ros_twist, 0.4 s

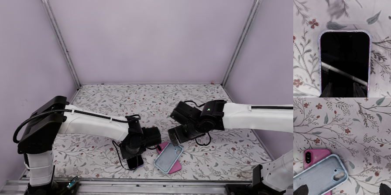R 196 -135 113, 40 14 -91, 36 -93 1, 93. L 162 90 35, 31 15 -94, 39 -92 -2, 31. Camera -175 4 651, 76 2 -65, 2 -100 -2

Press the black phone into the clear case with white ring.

right_twist: {linear: {x: 0.000, y: 0.000, z: 0.000}, angular: {x: 0.00, y: 0.00, z: 0.00}}
right_gripper: {position: 0.094}
left_twist: {linear: {x: -0.018, y: -0.001, z: 0.084}, angular: {x: 0.02, y: 0.01, z: -0.01}}
left_gripper: {position: 0.086}
